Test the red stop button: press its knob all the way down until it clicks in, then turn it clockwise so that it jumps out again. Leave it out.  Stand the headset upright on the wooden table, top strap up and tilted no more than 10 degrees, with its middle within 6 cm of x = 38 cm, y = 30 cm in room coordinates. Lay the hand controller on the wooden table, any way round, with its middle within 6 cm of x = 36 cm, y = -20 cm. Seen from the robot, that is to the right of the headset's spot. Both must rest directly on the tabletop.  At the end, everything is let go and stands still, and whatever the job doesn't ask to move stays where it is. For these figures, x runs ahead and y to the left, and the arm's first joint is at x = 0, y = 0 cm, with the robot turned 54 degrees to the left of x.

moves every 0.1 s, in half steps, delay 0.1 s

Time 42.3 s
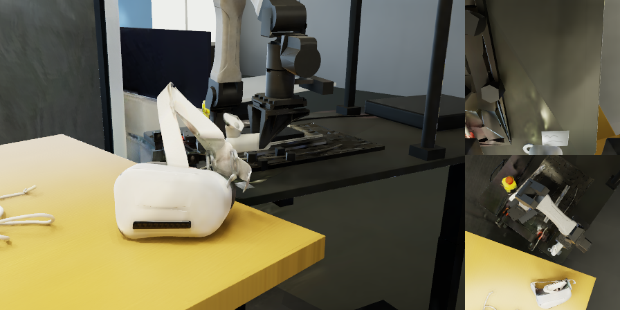C517 R510569490499600502536503407030

R450482511496522497490
R438490519499524498490
R420490523499528498490
R443488516497520499490
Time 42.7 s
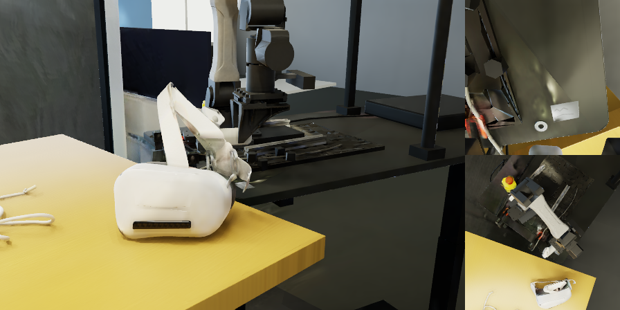C517 R499568491500600503522503402030

R447488515495516498490
R439490516497518499490
R421490521497524499490
R444490514497516499490
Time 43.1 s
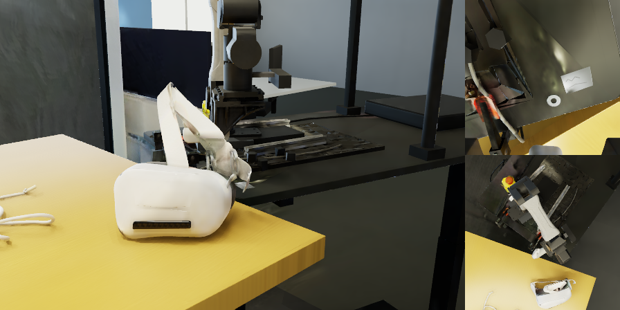C517 R490567493500600503511503401030

R446492517497514499490
R438494519498518501490
R423494524498522501490
R447492519496514502490
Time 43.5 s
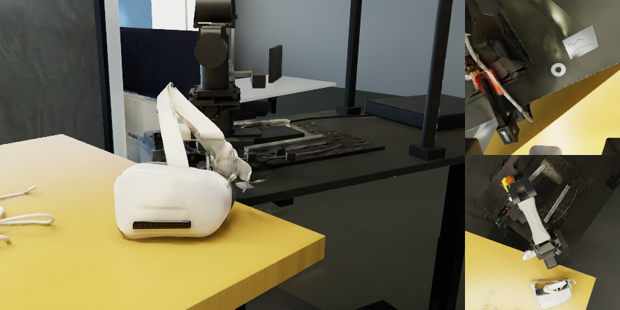C517 R477567495501600503496503400030

R447494519496514502490
R437494522496516502490
R422494527498522501490
R447494519498514501490
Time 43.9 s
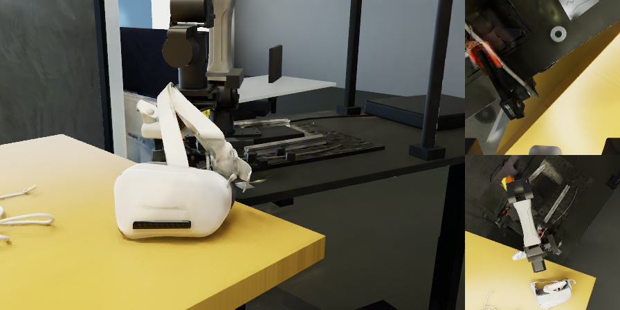C517 R466567499502600503484503401030

R447496515499512503490
R436498515499516503490
R420498519499522503490
R443496510499514503490
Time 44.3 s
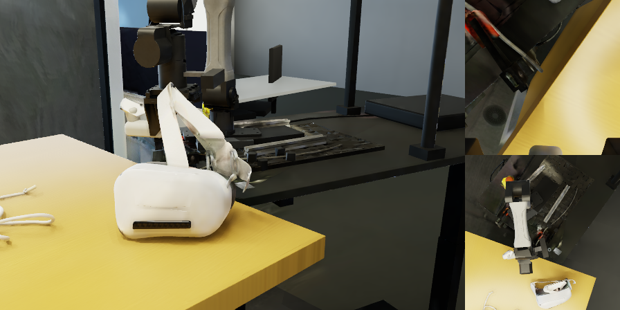C517 R457568504503600504473505404030

R440492505495512504490
R428490504494516505490
R411492510494522505490
R434492501494514505490
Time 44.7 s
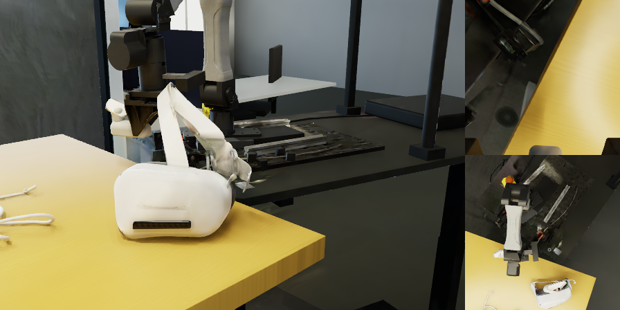C517 R447569508504600504462506408030

R434490501495514507490
R427490504496518506490
R410492511495524507490
R432492506496516506490
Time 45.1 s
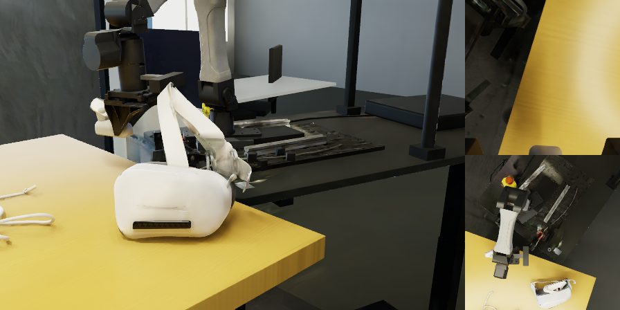C517 R436570511504600504451505413030

R433492508496516506490
R423492511496518506490
R409494518496524506490
R433494513496516506490
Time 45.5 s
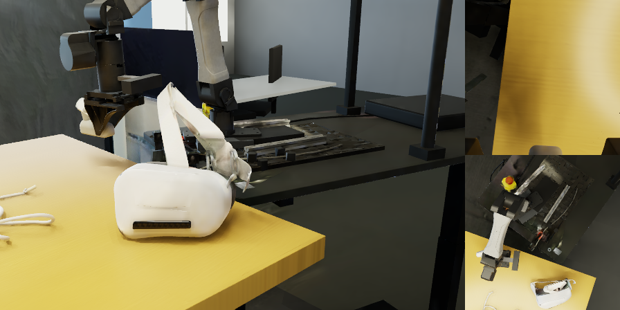C517 R425570515504600503441505419030

R436496511496516506490
R428498513496518506490
R411502519496524506490
R434500514496518506490
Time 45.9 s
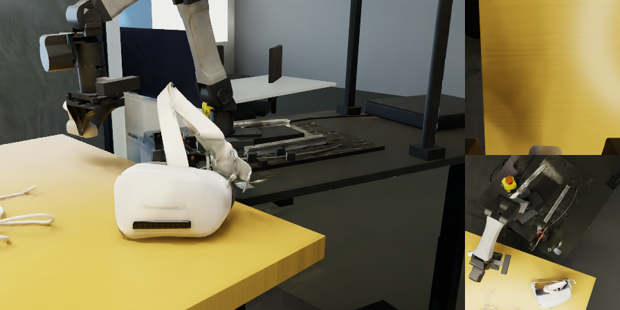C517 R415572519504600502433504426030

R437510513496518506490
R432520511496520506490
R421528512496524506490
R442520513498520505490
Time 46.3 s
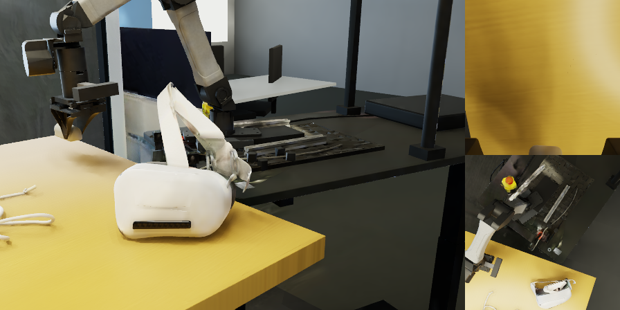C517 R406577523504600502426504433030

R456522506498516505490
R462524499497512508490
R461528497497510508490
R469526504498510505490
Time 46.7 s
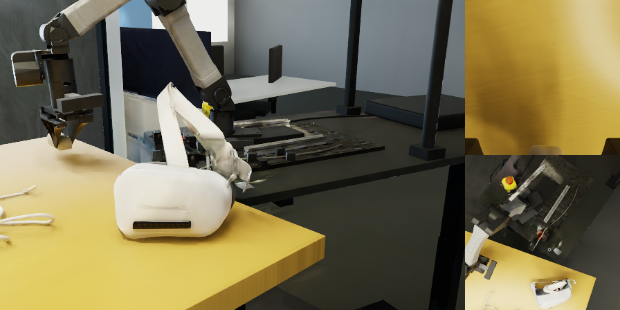C517 R401582524503600501423503437030

R474518501497510504490
R477512498498508505490
R480512496498506505490
R481510494498506505490
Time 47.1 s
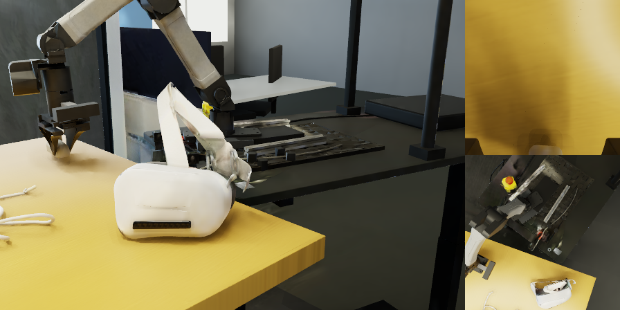C517 R400586525503600501421503439030

R485512496498504505490
R488516497499504503490
R490518498
R496516502
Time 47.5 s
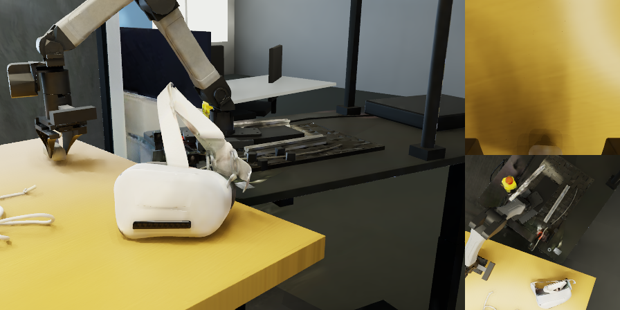C517 R398588524502600501421502439030

R494510501
R494504501
R494504501
R494504501
R494504501
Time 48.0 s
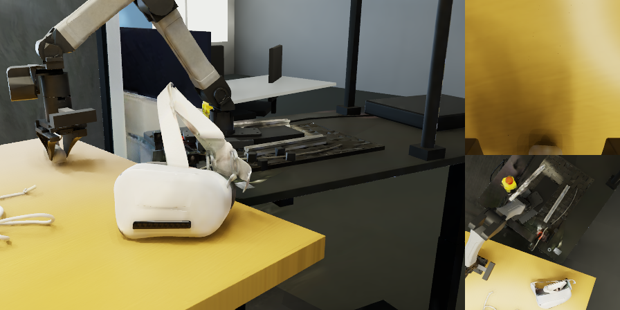C517 R398589524502600501421502439030

R496504500
hold
hold
hold
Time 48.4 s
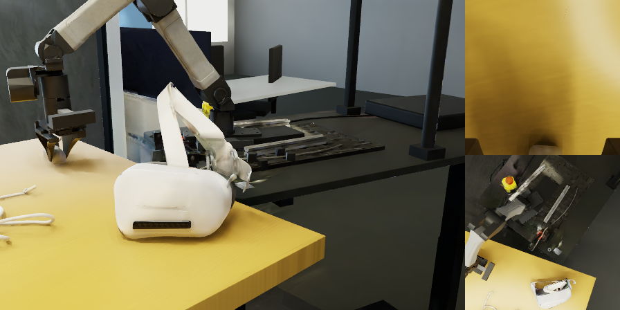C517 R398589525502600501420502440030

R497500499501502502540
R497500499500502500540
R499500498500500500540
R499500498500500500520
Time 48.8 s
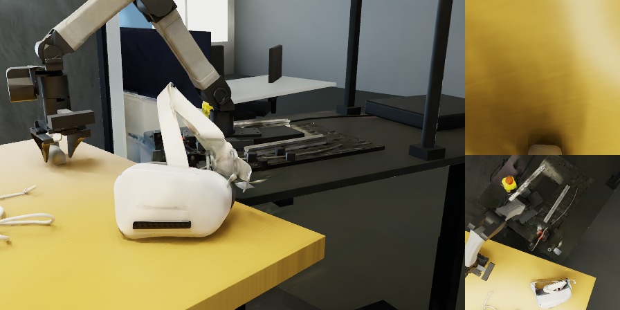C517 R398589525502600501419502441074

hold
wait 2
R499474498
R500450500
R497412499
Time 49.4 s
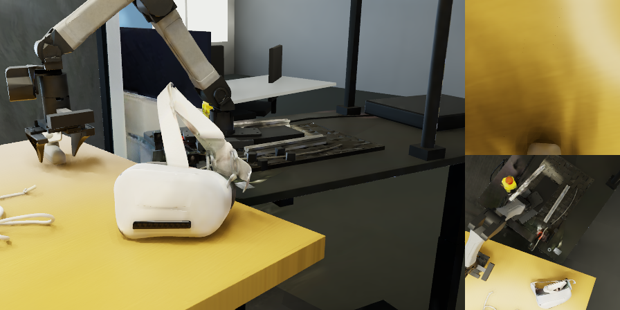C517 R398587525503600501419504441074

R494380496498500505500
R486364494494500512500
R482358491492500515500
R485396492494500514500
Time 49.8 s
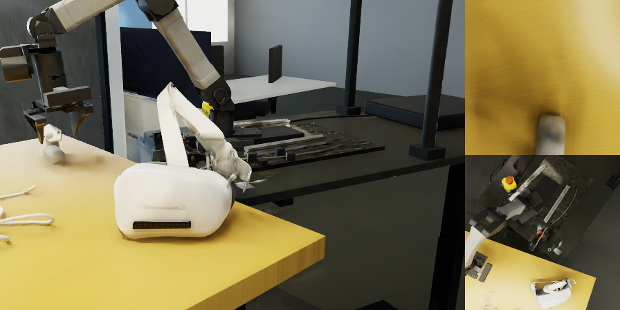C517 R398572525506600503420507441074

R491438495494500512500
R499470498496500506500
R505478502
R505478502
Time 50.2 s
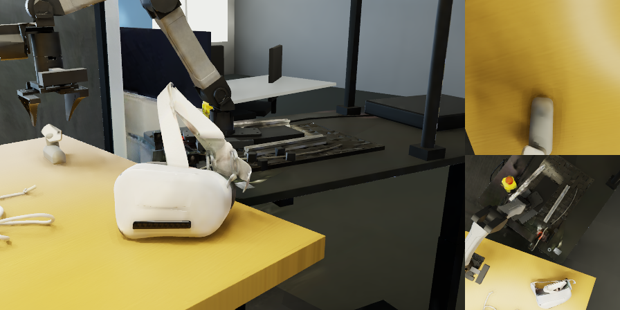C517 R396567524503600501419503441074

R504478500
R504478500
R503480501
R503488501
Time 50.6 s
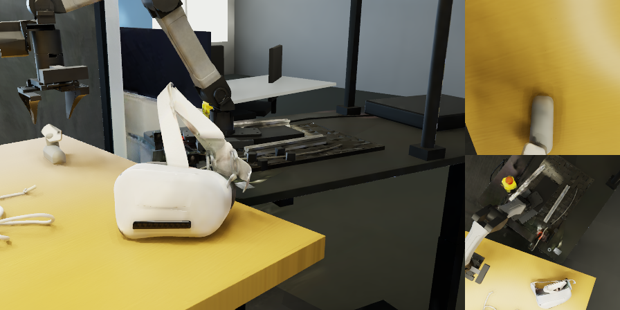C517 R397564524501600500419501441074

hold
R503506501
R503506501
R503506501
R503506501
R503506501
R503506501
R503506501
R503506501
R503504501
R503504501
R503506501
R503504501
R503504501
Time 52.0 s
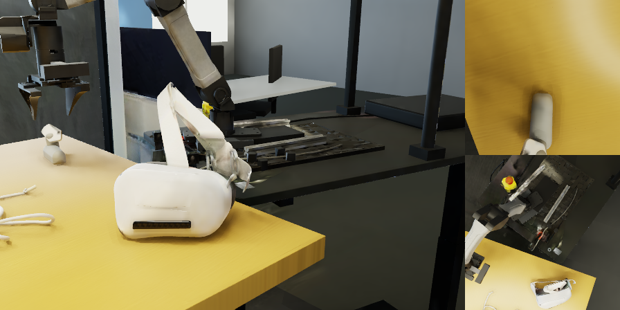C517 R397564524501600500419501441074

hold
hold
hold
hold
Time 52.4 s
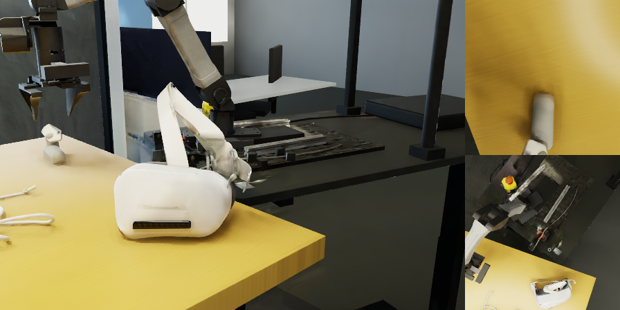C517 R397564524501600500419501441074

hold
hold
hold
hold
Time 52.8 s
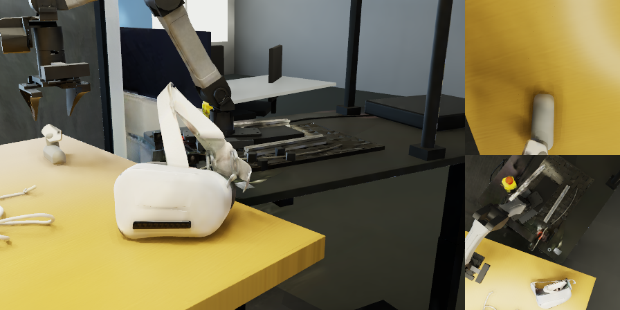C517 R397564524501600500419501441074

hold
hold
hold
hold
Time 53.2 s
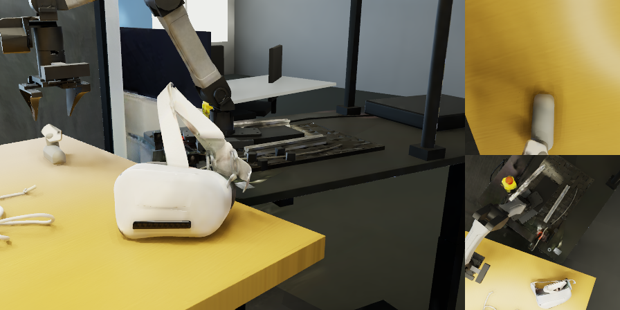C517 R397564524501600500419501441074

done
